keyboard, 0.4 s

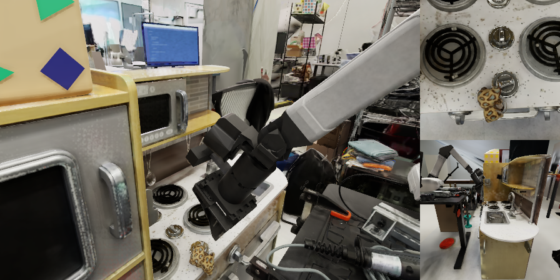R 42 354 380, -39 86 34, 67 2 74, 46. Camera 562, 1 38 93, 100 -3 0

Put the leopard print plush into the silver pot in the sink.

> a5 f18 w3
